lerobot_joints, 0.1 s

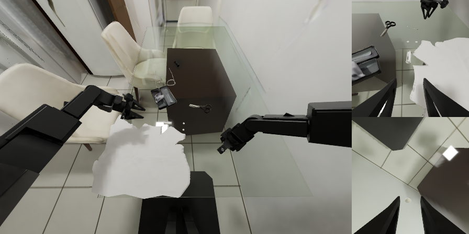R joints -55 46 105 -94 -6 47 30, 397 -248 15, 0 1 -100, 80 60 1, 35. L joints 36 -38 -38 63 -2 -79 19, 527 203 122, -3 -84 -54, -100 4 0, 44. Torso joints 20. Base. Camera 220 25 609, 51 0 -86, 1 -100 0
{"right_j1.pos": -54.8, "right_j2.pos": 45.9, "right_j3.pos": 105.5, "right_j4.pos": -94.2, "right_j5.pos": -5.8, "right_j6.pos": 46.6, "right_j7.pos": 30.4, "right_grip.pos": 35, "left_j1.pos": 35.8, "left_j2.pos": -37.6, "left_j3.pos": -37.9, "left_j4.pos": 62.8, "left_j5.pos": -2.1, "left_j6.pos": -78.9, "left_j7.pos": 19.0, "left_grip.pos": 44, "t1.pos": 20.0, "forward.pos": 0.0, "left.pos": 0.0, "turn_left.pos": 0.0}

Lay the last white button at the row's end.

{"right_j1.pos": -54.7, "right_j2.pos": 45.9, "right_j3.pos": 105.6, "right_j4.pos": -93.7, "right_j5.pos": -5.0, "right_j6.pos": 46.3, "right_j7.pos": 29.6, "right_grip.pos": 35, "left_j1.pos": 35.8, "left_j2.pos": -37.6, "left_j3.pos": -37.9, "left_j4.pos": 62.8, "left_j5.pos": -2.1, "left_j6.pos": -78.9, "left_j7.pos": 19.0, "left_grip.pos": 44, "t1.pos": 20.0, "forward.pos": 0.0, "left.pos": 0.0, "turn_left.pos": 0.0}
